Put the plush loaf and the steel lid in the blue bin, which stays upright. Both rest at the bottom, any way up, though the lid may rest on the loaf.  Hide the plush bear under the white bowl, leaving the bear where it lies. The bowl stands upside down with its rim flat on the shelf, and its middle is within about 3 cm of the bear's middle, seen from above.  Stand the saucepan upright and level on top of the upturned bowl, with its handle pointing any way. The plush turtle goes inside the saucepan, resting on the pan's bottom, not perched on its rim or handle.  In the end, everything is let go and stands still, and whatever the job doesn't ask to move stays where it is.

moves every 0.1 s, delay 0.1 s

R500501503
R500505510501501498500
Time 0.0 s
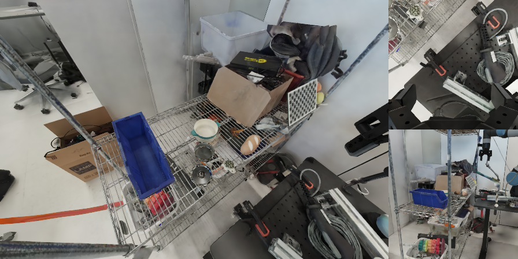C550 R577550278499600501599501484085

R501510521502502496500
R501517532503504494500
R500523542504505493500
R498530549506506492500
R497536555507507490500
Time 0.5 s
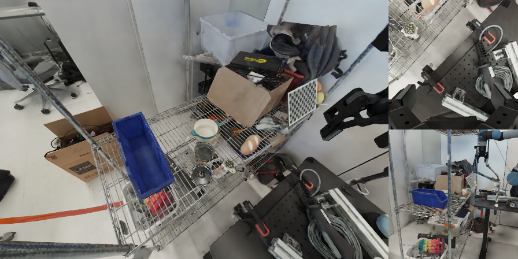C550 R577556291506600506598495479085

R495542558509508489500
R493548559510509489500
R490552557512509490500
R489557554512510490500
R487561550513510490500
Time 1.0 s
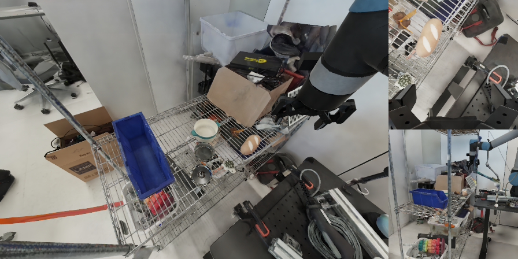C550 R574575318524595521592485464085

R486563544514510490500
R485563537516510492500
R486563528517510493500
R487562520517509494500
R488559512516509494500
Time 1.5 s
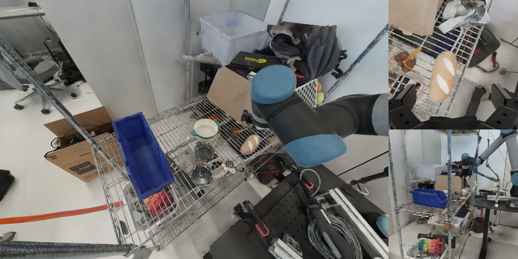C550 R568602337540583539583485446085

R490555506515508495500
R492550500514507496500
R494544497513506497500
R496537494511505498500
R498531492509504499500
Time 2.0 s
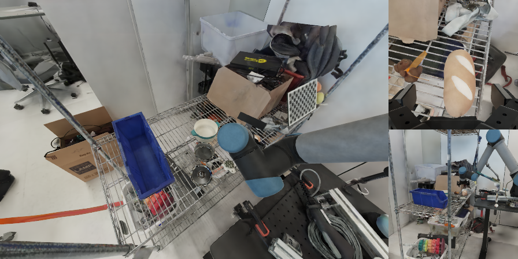C550 R563624341550569552575495434085

R499523492507503499500
R500515493504502499500
R501507496
R501503497
R501502497
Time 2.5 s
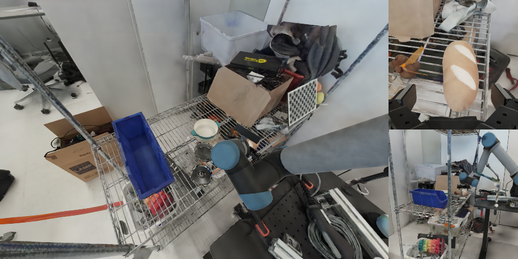C550 R563631339553564556572501431085

R501502497
R501502498
R500502498
R500502499
hold
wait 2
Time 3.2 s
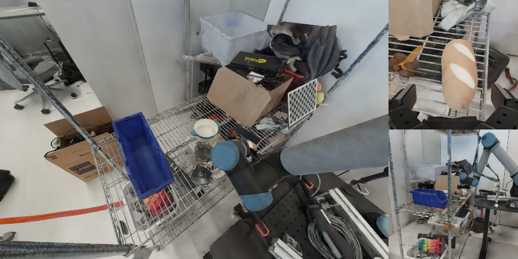C550 R563632338553564555572500431085

hold
R503505499
R506509498500499500500
R507513497
R507514498500498500500
R506514500
R506514502
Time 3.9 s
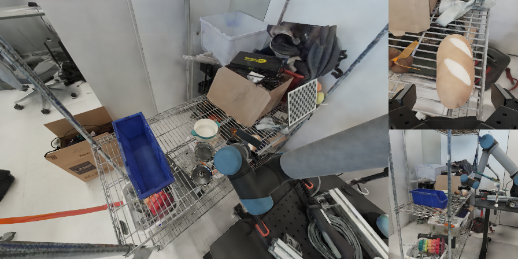C550 R565636337552564556573500432085

R506514504
R506514506
R506513507
R506512508
R505509507
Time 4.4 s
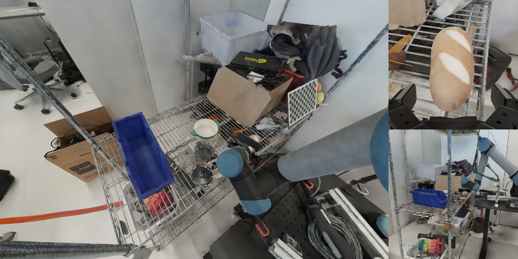C550 R568643339552564556574500432085

R504507507
R502504505
R501503504
R500501503500500501460
R500500503500500501460
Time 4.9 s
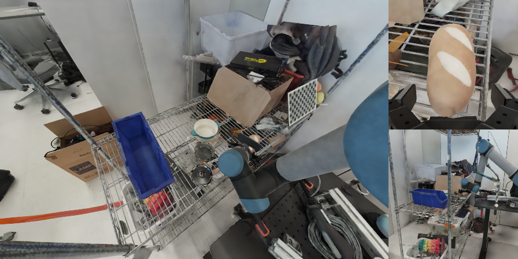C550 R569646340552564556574499432084

R500500503500500500460
R500499502501500500460
R500499502501500500460
R500499501500500500460
R500500500500500500460
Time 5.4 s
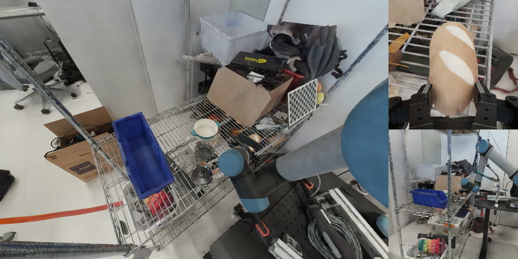C550 R569646341552564557574500432043

R500500501500500500460
R500499501
hold
hold
hold
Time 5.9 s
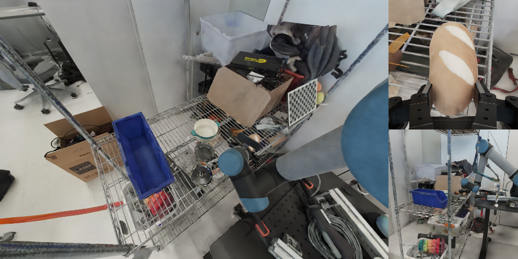C550 R569646341552564556574500432043

R500494500
R500489500
R499484500496497502490
R499484500493493503490
R499483500489488505490
R500484499488486505490
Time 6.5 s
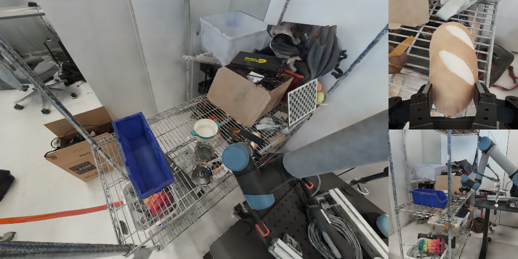C550 R569641341549568555576498435043

R500483499487485506490
R499483499487486506490
R499483500487486506490
R499483499487486506490
R500483499487485506490
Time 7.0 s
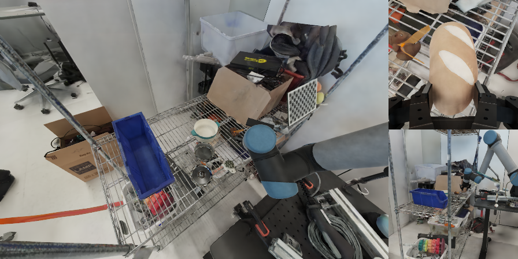C550 R568634341528583548590495457043

R500483499487485506490
R500483499487485506490
R499483499487486506490
R499482500487486506490
R499482500488486506490
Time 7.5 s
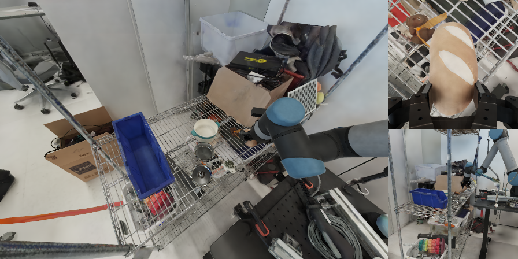C550 R568627340510594533598497480043

R500487501493491504490
R500493501497496502490
R500498502
R500498502
R500498502
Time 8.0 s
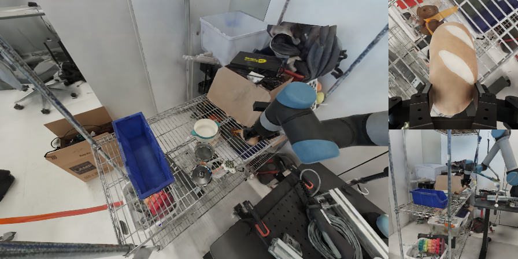C550 R568623340502597525600500490043

R500498501
hold
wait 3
R488497502500498500490
R457488504500492500490
R412476502500484500490
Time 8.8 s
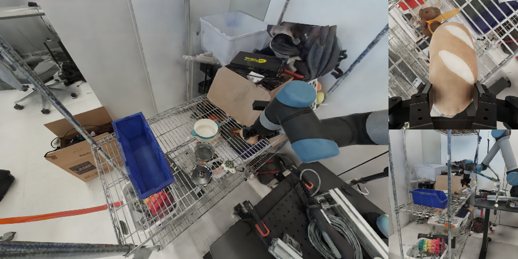C550 R565622341502597525600500492042

R369464491500477500490
R340454471500473499490
R391469474500482499490
R389466456500481499490
R382460437500479500490
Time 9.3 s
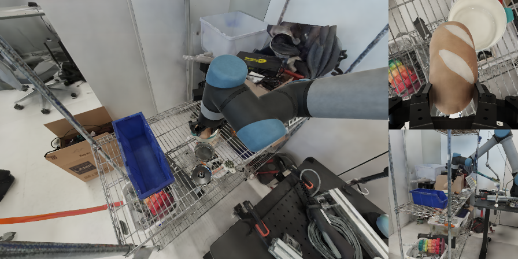C550 R512605334494597525597500523042

R396465443500482500490
R415470439500485500490
R429473440499486499490
R429472437500486499490
R470490470499494499490
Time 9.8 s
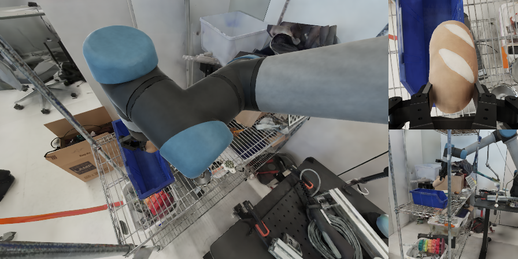C550 R469588307487597523587500549042

R492501491
R499504498
R499505498
R499505499
R500503499
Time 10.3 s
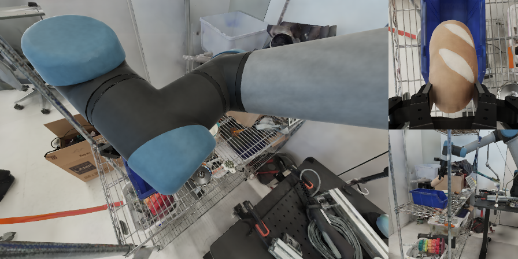C550 R464586302487597522586500552042

hold
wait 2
R498522501
R497568502
R499608501
R503600498
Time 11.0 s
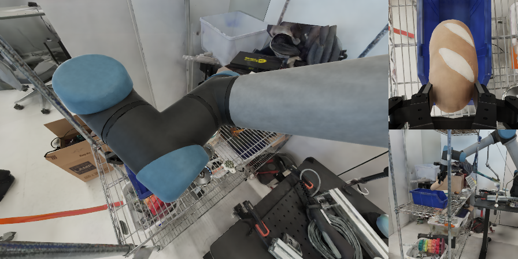C550 R463595302487597522586500552042

R504554497
R502515498
hold
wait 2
R502505498
R504510496
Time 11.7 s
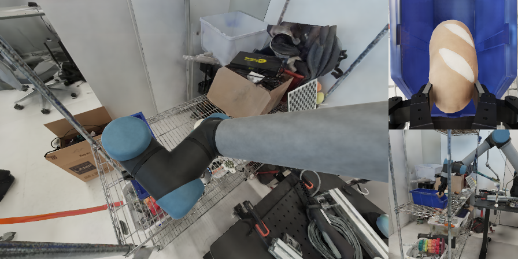C550 R464620302487597522586500552042

R504515495
R503516495
R501517497
R501517498
R501515499
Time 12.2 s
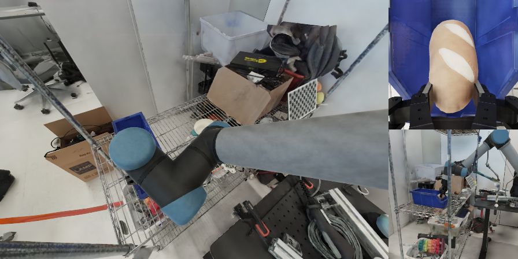C550 R465626300487597522586500552042

R501513499
R500509500
R500507500
R500503500500501500522
R500501500500501500522
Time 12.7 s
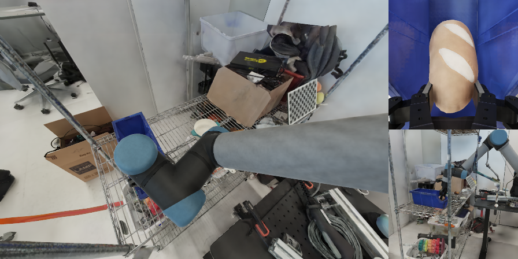C550 R465630300487597522586500552042

R500501500500500500522
R500501500500500500515
hold
hold
hold
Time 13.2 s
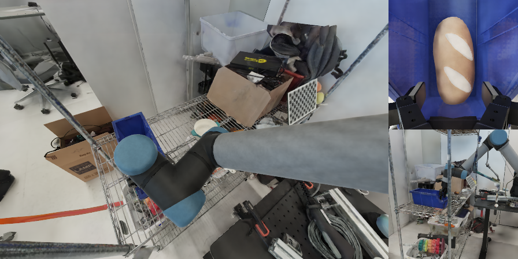C550 R465630300487597522586500551064

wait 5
R501494499
R501489499
R501484498
R500483498
R500481499
R500481499
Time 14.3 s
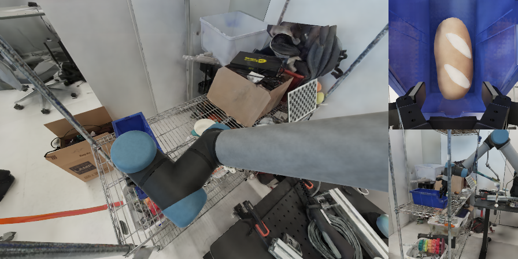C550 R466627299488597521586500551064

R500480499501498501500
R500479499501496502500
R499479500502489504500
R499479501502484505500
R499480502503480506493
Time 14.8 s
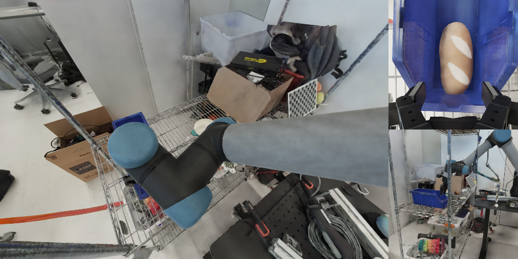C550 R466620298483596521581501558064

R499479502502480506493
R499480501502480506492
R500479501502480506500
R500480501503480506495
R500480502503480506500
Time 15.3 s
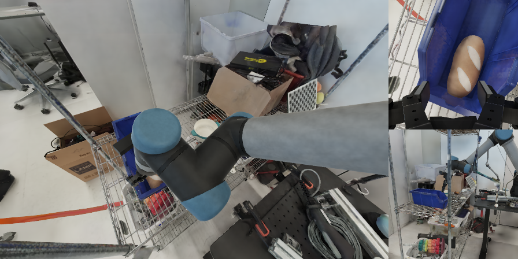C550 R466612298469594516558505581055

R500480502503480506495
R500480502502480506500
R500480502502480506495
R500480501502480506500
R500480501503480506495
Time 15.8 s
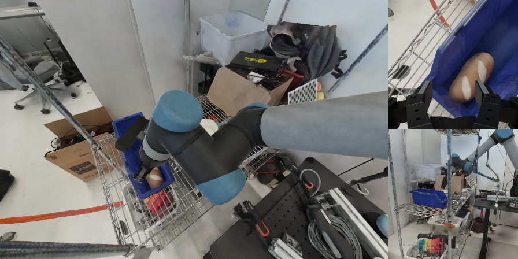C550 R465605298457590507529507596048

R501480501503480506500
R501480501503480506495
R500479501502480506500
R499478502502480506495
R500478502503480506500
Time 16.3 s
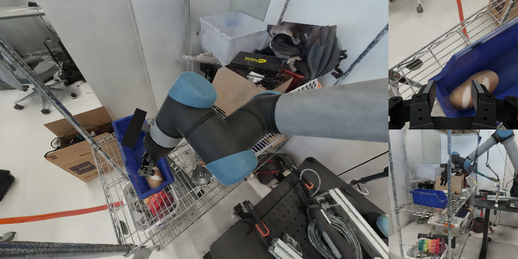C550 R465599297449586494496505600041

R500478503503480506495
R500478502503480506500
R499484503502488505500
R500490503501495503500
R500494503
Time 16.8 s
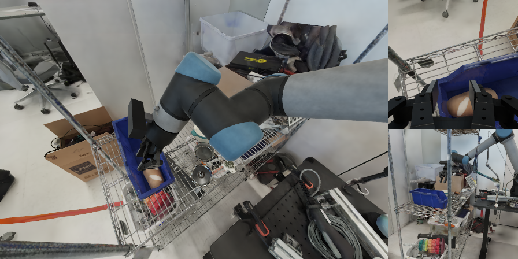C550 R465592297446582482469501595036

R501495502
R500495502
R500495502
R500496502
R500498501
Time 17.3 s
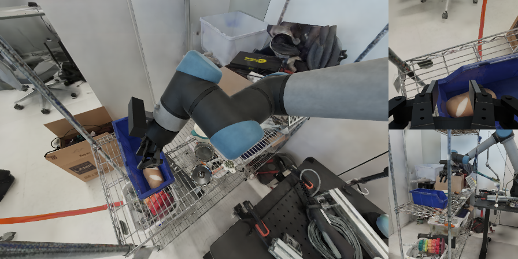C550 R465592297445582482469501595036

hold
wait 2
R511511508
R541543526501500499500
R582581543
R613606544
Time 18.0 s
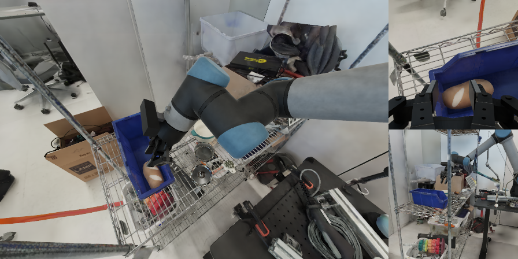C550 R470595301445582482469500595036

R580572525
R578566511
R573558502
R574558499499501500500
R533527497
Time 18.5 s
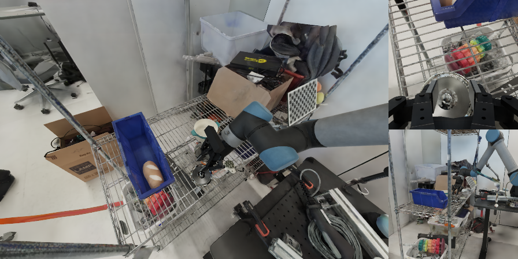C550 R514633313446582483470499595036

R509510497
R501504497
R501504497
R500503497
R500503497
R500502498
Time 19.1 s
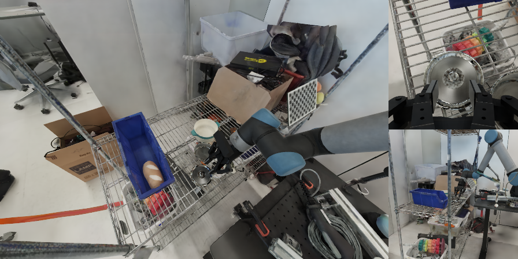C550 R519637313445582483470499595036

R500502499
hold
hold
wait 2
R496504499
R491508498
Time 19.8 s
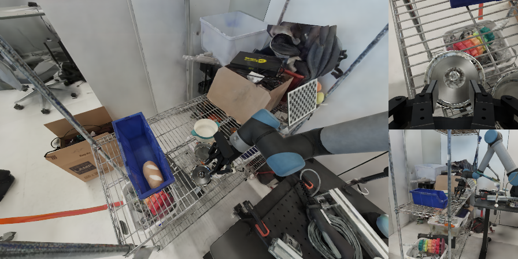C550 R519638313446582483470500595036

R492507498
R491506499
R490507499
R491506499
R492507499
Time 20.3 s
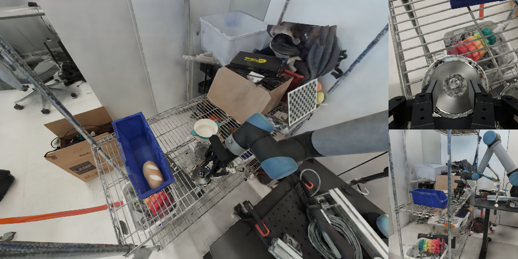C550 R516641312446582483470500595036

R492508500
R493507500
R495506500
R495506500
R495506500
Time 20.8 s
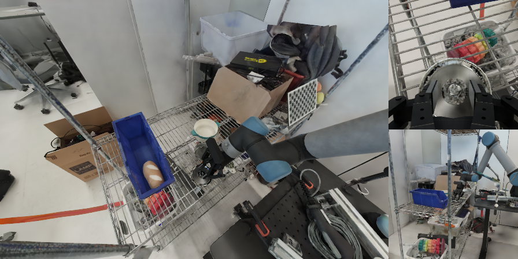C550 R513645311446582483470500595036

R496503501
R498500502
R498499502
R499499502
hold
R499499501500500501464
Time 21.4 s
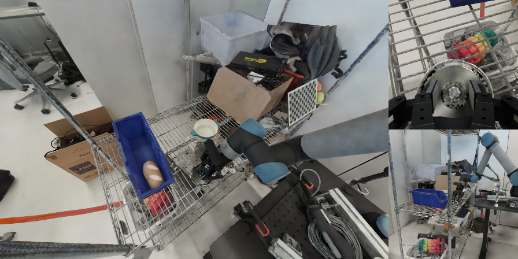C550 R512646310446582483470500595036

R500499501500500500464
R500500501500500500467
R501500501500500500482
R500500500500500500484
R500500500500500500484
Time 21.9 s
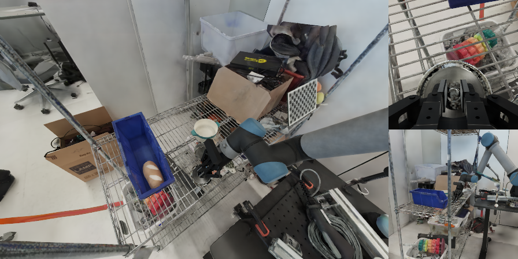C550 R511646311445582483470500595016

R501501500500500500484
R500500500
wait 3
R500495499
R500490499
R500485500
R500483500
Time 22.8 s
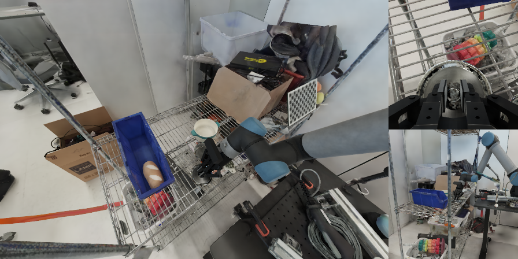C550 R511645311445582483470500595016

R500482500
R500481500
R500482500
R500488500
R500494500
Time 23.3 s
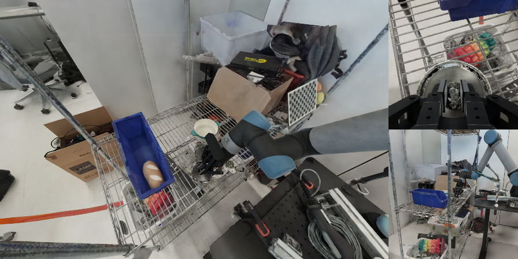C550 R511638311445582483470500595016

hold
hold
hold
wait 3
R494495507501499499490
R477481522505497496490
